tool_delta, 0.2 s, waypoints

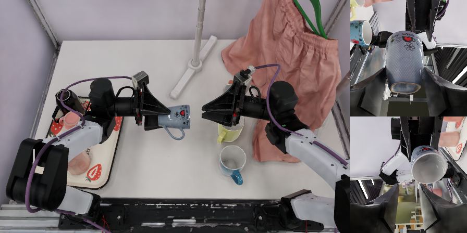R 68 669 402, -97 2 25, 2 100 -2, 35. L -44 709 405, 100 3 2, 3 -100 3, 60. Camera 948, -2 87 50, 100 3 0

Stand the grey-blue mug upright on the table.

R501503502502498500499 L499504501498498503459
